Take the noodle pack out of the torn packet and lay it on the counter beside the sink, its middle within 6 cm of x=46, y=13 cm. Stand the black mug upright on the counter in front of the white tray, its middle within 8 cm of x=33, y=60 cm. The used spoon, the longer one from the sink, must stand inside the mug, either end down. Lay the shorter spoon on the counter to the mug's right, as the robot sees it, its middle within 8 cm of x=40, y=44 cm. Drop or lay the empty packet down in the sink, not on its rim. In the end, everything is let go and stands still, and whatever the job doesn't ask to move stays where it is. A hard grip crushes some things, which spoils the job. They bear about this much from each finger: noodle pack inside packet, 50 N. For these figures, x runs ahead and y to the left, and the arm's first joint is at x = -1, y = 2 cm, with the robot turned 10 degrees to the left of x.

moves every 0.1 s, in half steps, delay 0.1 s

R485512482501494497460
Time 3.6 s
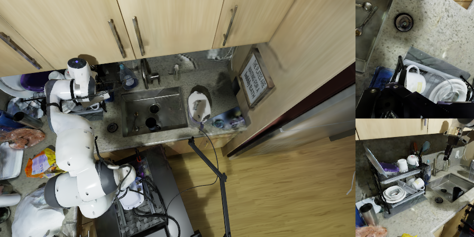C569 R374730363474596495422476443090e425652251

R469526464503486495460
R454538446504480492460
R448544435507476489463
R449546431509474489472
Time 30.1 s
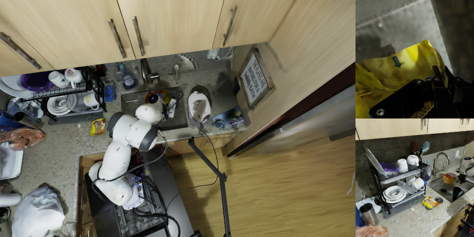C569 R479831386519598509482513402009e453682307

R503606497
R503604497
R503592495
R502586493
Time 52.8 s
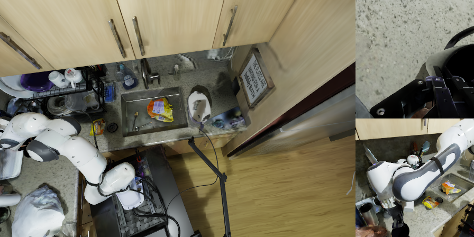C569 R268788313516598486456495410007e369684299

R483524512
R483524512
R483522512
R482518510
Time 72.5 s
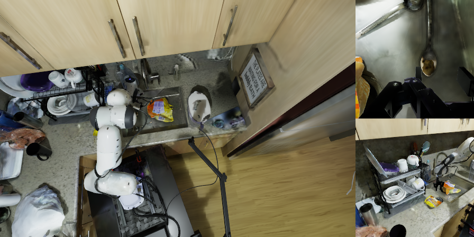C569 R407843404489597478401491510054e421700329

R493524498492504496500
R495522497492504496500
R497522497492504496500
R496520499494502496500
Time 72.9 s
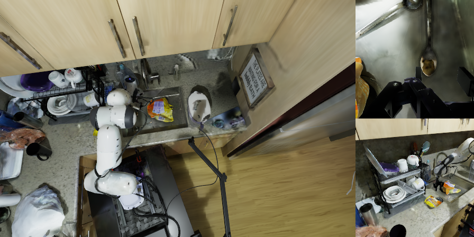C569 R407844403489597476401492512054e421702330

R496516499
R498508501
hold
R504496501
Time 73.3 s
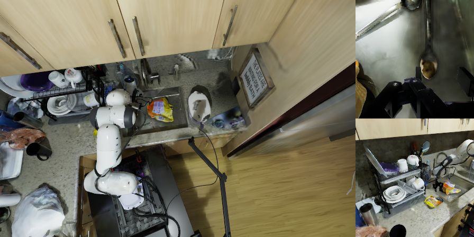C569 R406847403491596475401494512054e419704331

R504496499
R501496497
R501496496
R499496496
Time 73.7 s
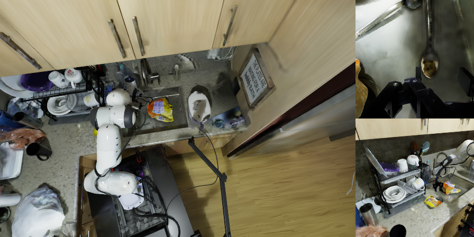C569 R406847404491596475401494512054e419704331

R499496496
R499496496
R499496496
R499496496
R499498496
R499498496
R499498496
R501498496
R501496497
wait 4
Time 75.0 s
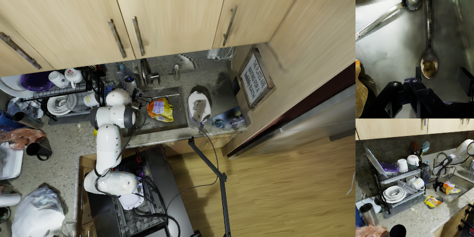C569 R406846403491596475401494512054e419704331

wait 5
R498522501
R496542499
R496564499
R495578504
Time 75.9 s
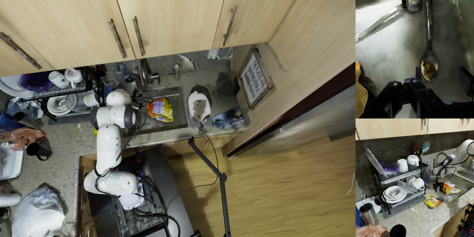C569 R406847402490596474401494513054e419704331

R494572508
R494566515
R494558521
R495548523
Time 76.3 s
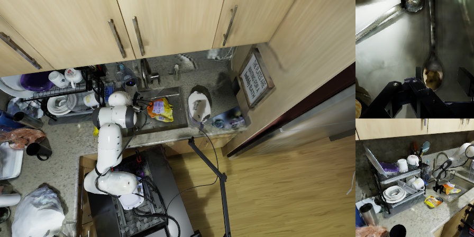C569 R406856400490596473401493513054e420709333

R495544523
R497542522
R497540522
R496540520
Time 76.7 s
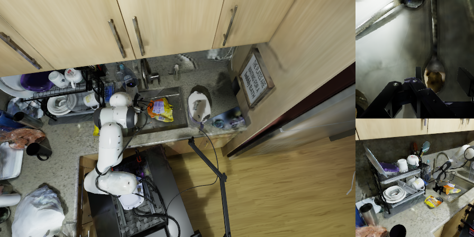C569 R406859400490596473401493513054e420712334

R496540520
R496542520
R496536520
R496530518
